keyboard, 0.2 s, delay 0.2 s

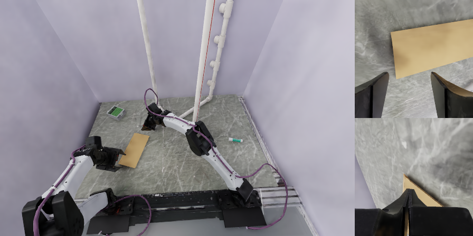R -247 763 538, -65 69 32, 70 70 -9, 0. L -332 751 314, 8 93 35, 18 -36 92, 60. Camera 809, -2 78 63, 100 3 0

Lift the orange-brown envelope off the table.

R> f9 L> a1 f9 w1 x1
